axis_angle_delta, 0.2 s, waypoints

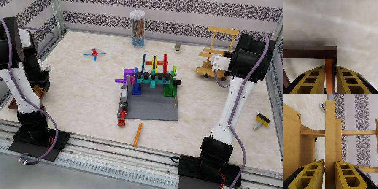R 508 -332 110, 85 43 -31, 36 -4 93, 16. L 194 406 42, -4 -2 -100, 21 -98 1, 16. Camera -433 -181 755, 69 17 -70, 23 -97 -1

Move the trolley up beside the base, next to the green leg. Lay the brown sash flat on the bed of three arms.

right position: -4.3 1.2 4.1; rotation: -0.22 -0.57 0.79 7.0; gripper: 0.0
left position: 2.2 -2.2 1.9; rotation: 0.25 -0.43 0.86 4.1; gripper: 0.0
